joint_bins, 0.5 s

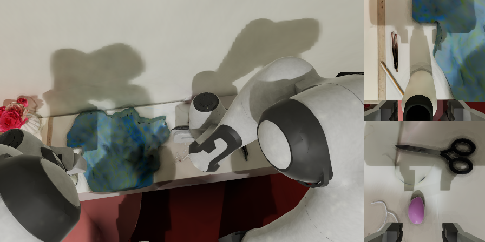R joints -2 16 16 -152 -24 167 87, 386 -78 52, 1 -2 -100, -8 -100 2, 40. L joints 8 -1 24 -162 1 161 76, 311 403 108, 0 0 -100, 0 -100 0, 52. Camera 27 43 947, 45 -6 -89, -14 -99 0

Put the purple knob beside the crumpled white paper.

136 137 118 131 124 135 132 132 128 128 128 128 128 128 128 171
